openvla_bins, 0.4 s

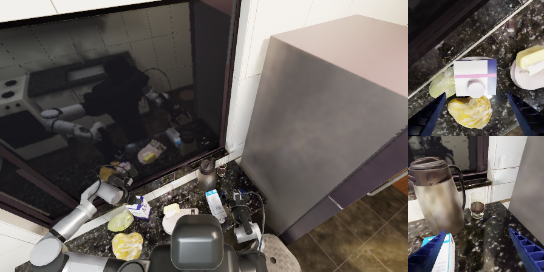R 174 343 1131, -17 -54 82, 98 -15 10, 103. L -417 383 1032, 5 46 89, 99 8 -10, 102. Camera 1253, -2 -67 -74

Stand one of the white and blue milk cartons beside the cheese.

128 128 128 128 128 128 255 129 135 140 128 128 128 253
